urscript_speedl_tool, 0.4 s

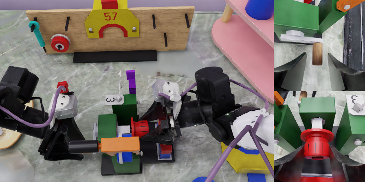R 10 600 249, -97 23 -8, -7 3 100, 46. L -140 598 201, 87 48 -13, 4 -33 -94, 44. Camera 706, -1 86 51, 100 1 0

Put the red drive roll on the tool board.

speedl(in_tool([0.001, 0.001, 0.000, 0.00, 0.00, 0.00]), a=5) # right
rq_move(155) # right
speedl(in_tool([0.000, 0.000, 0.000, 0.00, 0.00, 0.00]), a=5) # left
rq_move(128) # left
